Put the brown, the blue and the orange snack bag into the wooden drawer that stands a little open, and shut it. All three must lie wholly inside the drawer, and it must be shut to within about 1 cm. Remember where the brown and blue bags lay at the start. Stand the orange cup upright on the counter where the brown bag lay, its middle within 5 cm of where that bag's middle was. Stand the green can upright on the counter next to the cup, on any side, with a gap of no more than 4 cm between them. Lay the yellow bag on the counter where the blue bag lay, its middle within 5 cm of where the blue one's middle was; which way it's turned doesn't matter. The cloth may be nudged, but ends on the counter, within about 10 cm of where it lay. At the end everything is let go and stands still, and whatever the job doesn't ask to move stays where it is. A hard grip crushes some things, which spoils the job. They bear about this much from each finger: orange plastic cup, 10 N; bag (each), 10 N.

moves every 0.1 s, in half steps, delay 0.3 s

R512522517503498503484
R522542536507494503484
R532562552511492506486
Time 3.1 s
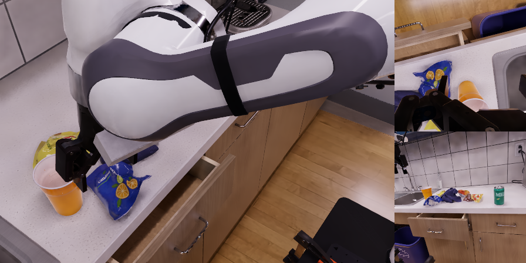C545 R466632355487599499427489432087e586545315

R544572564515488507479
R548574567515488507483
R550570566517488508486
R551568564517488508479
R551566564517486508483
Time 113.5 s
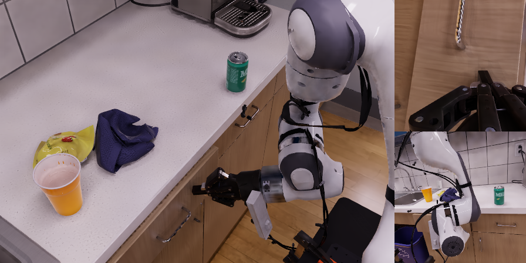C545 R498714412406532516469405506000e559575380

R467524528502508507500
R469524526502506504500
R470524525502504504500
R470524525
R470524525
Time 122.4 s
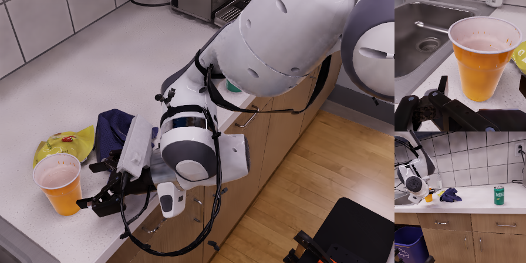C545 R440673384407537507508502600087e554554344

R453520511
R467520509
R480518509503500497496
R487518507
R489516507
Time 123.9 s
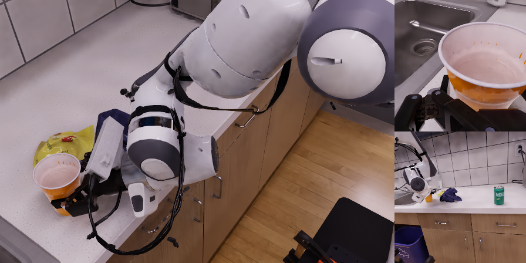C545 R427677386408538508508500600083e546560350

R505440497
R507434495
R509432495
R511424493
R512420492
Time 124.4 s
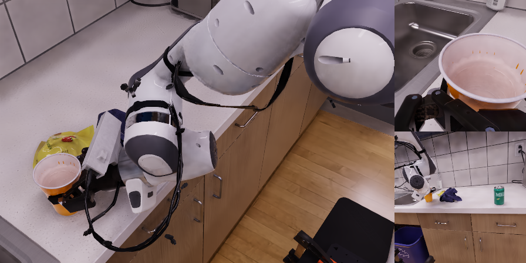C545 R427673386408538508509499600083e547558349

R513436490
R513456490
R513476490
R514490489
R514494489
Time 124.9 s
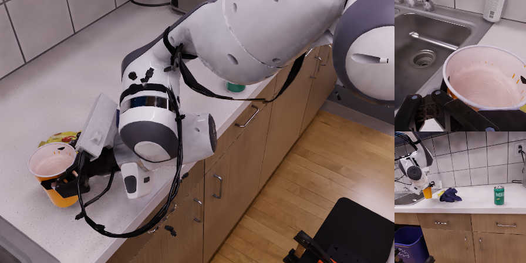C545 R426662387408538509510499600083e552555344

R514494489
R513492490
R509490492
R507490495
R503494497
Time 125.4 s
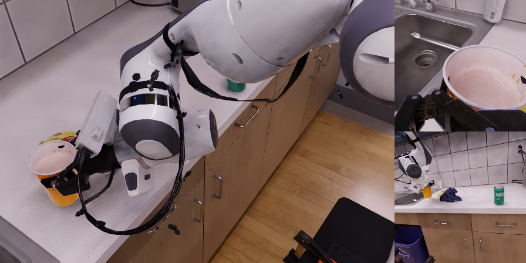C545 R427661386408538508509500600083e553554343

hold
hold
R497502500
R496502502
R496502502
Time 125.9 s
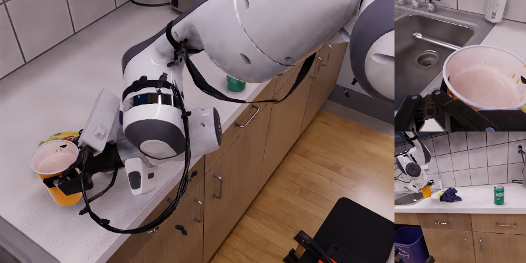C545 R428660386408539508508500600083e554553342

R497502503
R497502503
R497502503
R497504503
R497504503
R497504500
R497504500
R497504500
R497502500
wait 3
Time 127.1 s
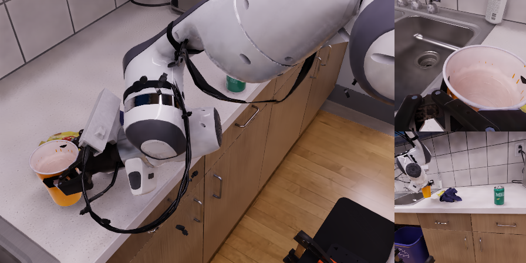C545 R428660386408538507508501600083e554553342

hold
R511460522
R526420541500502500500
R546394571
R566378590500508500500
R577400593500512500500
R579430584498512499500
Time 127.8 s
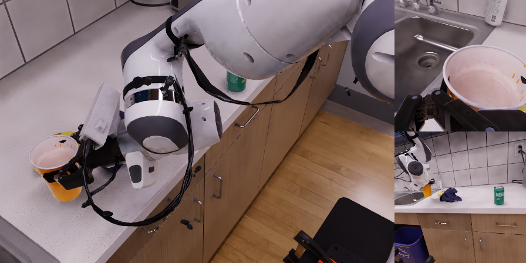C545 R428656388408538506507500600083e556552341

R579460571497510497500
R562482545497506497500
R557490544497506497500
R559494548497506500500
R565492560497506500500
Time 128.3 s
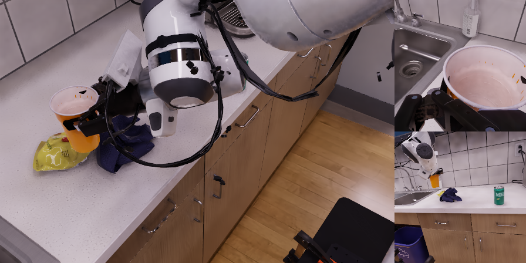C545 R438641407408537511512499599083e564549338

R555492547
R558490549
R557492551496504502500
R562492560496504502500
R550494546
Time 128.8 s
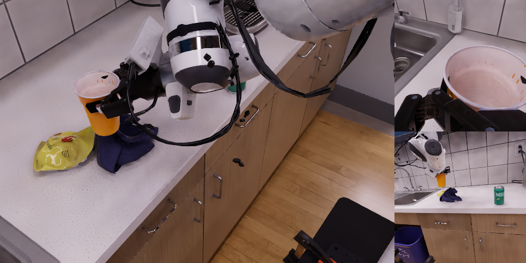C545 R447641418409538514515499599083e566548339

R551496552497504500500
R550498556497506500500
R554498567497506500500
R541496554496504502500
R541498561496504502500
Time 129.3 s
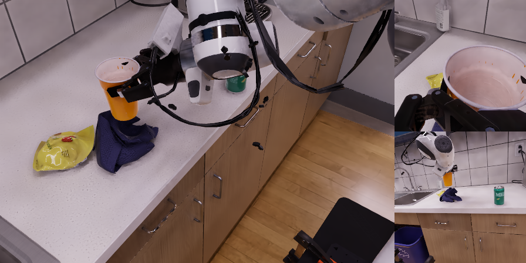C545 R456640429409538516517499599083e568548341

R541498567496504502500
R546498576496506502500
R536498563
R540500566
R540502568496504502500
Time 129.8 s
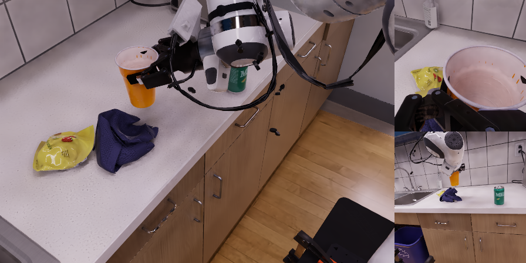C545 R465640440410538519520499598083e569549344

R545500578497506500500
R535500565
R534516563
R533532560497504503500
R535544562
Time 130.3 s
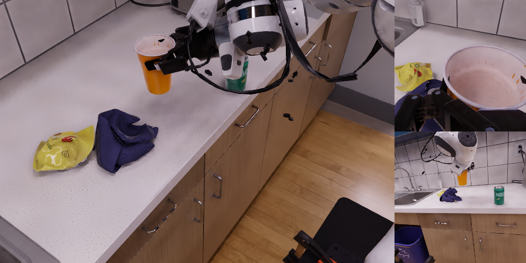C545 R474640453410539521523499597083e569551349

R527566550
R518580538
R505578525
R499576517
R496566515
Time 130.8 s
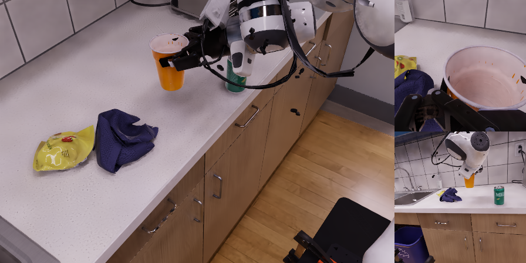C545 R481647462411539523525501597083e568554356

R496558515503504505500
R497538513503504505500
R499530514503504505500
R499522514503504505500
R499518514503504505500
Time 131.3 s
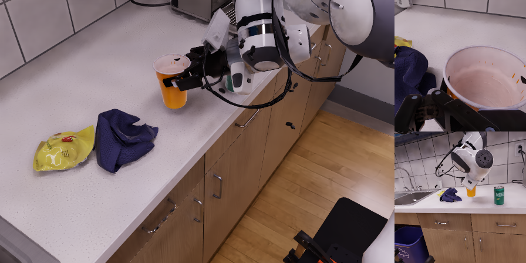C545 R481662462411540521524501597083e565559363

R500512513503504505500
R500510513503504505500
R501510511503504505500
R501510511503504505500
R501512511502504504500
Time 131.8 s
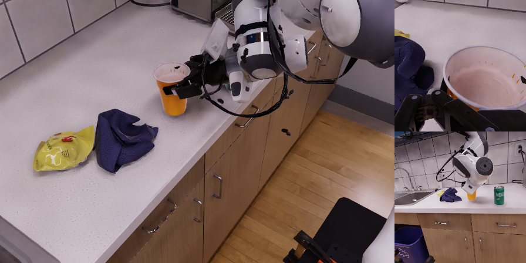C545 R481668463411540521524501597083e563561367

R501514511502504504500
R500508513503504505500
R500504513503504505500
R501498511503504505500
R501494511503504505500
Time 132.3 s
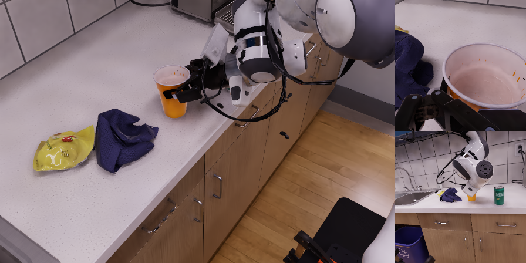C545 R481671463411540521524501597083e563562368

R501492511503504505500
R501492511502504504500
R502496510
R501498506
hold
